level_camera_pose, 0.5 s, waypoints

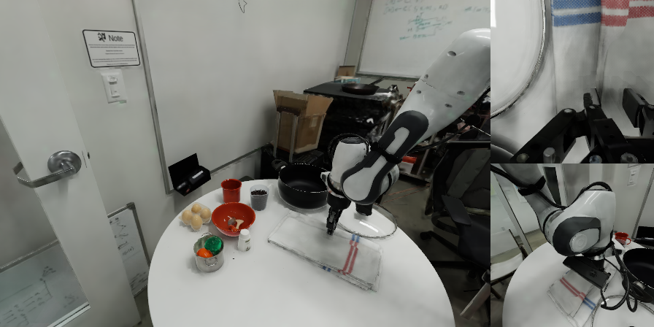R 313 591 641, 0 100 0, -55 0 -83, 31. Camera 627, 1 46 89, 100 -1 0
R578648410500600500445500417031

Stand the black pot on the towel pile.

R575621420500600500448500415030
